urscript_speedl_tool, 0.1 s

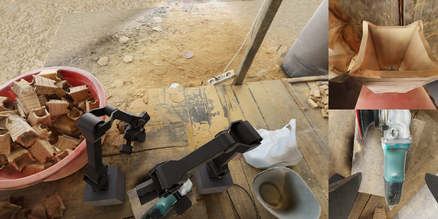R 3 747 117, 1 100 0, 61 -1 -79, 86. L -237 891 400, -42 91 5, -8 1 -100, 69. Camera 1009, -2 83 56, 100 2 0

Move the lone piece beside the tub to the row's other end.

speedl(in_tool([0.000, 0.000, 0.000, 0.00, 0.00, 0.00]), a=5) # right
rq_move(0) # right
speedl(in_tool([0.123, -0.134, -0.172, 0.37, 0.09, 0.88]), a=5) # left
rq_move(172) # left
